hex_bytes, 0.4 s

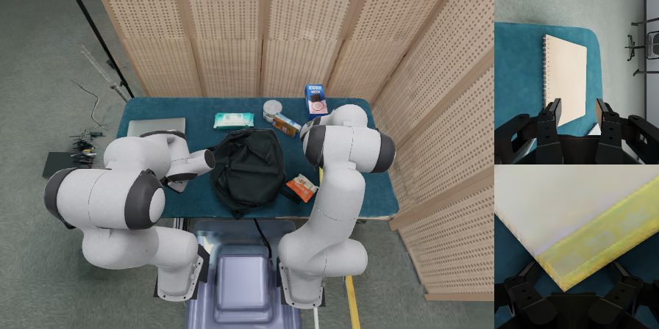R 374 1127 642, 1 100 -1, -67 0 -75, 85. L -399 1003 455, -80 60 3, -59 -79 16, 42. Camera 1134, -1 89 46, 100 1 0

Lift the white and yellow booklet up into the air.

88783A80180080080000080080080080080080082C
